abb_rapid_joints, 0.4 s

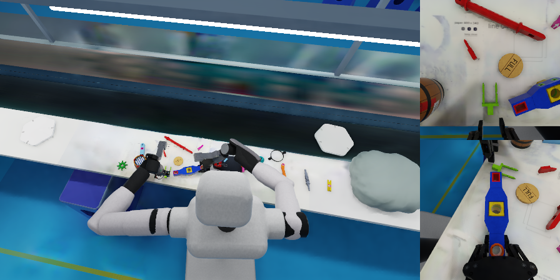R joints 42 13 -65 -70 3 22 58, 369 135 34, -14 63 -77, 98 21 0, 28. L joints -1 67 21 -112 -116 63 55, 316 343 56, 11 -1 -99, -12 -99 0, 33. Camera -113 34 1297, 47 3 -88, 2 -100 -2
T_ROB_R: MoveAbsJ [42.1,12.8,-64.8,-70.5,2.5,22.5,58.1], vmax, fine, tool0;
T_ROB_R: g_MoveTo 27.9;
T_ROB_L: MoveAbsJ [-0.7,66.8,20.9,-112.4,-116.2,63.5,54.6], vmax, fine, tool0;
T_ROB_L: g_MoveTo 32.9;

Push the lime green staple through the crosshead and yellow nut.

T_ROB_R: g_MoveTo 0.0;
T_ROB_L: MoveAbsJ [-2.2,66.1,24.1,-110.6,-112.4,62.6,51.4], vmax, fine, tool0;
T_ROB_L: g_MoveTo 31.4;
